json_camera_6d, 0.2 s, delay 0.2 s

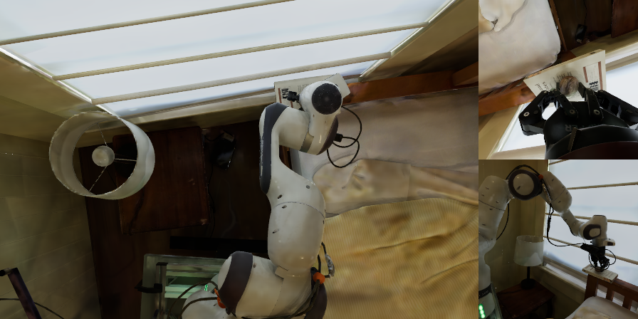R 214 -183 1210, 5 -14 99, -98 -22 2, 49. Camera 1348, 0 -5 -100
{"arm": {"position": [0.214, -0.183, 1.210], "rotation": [-0.213, 0.966, 0.144, -0.976, -0.218, 0.018], "gripper": 0.049}}

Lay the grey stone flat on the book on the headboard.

{"arm": {"position": [0.218, -0.196, 1.219], "rotation": [-0.207, 0.965, 0.161, -0.978, -0.210, 0.005], "gripper": 0.010}}
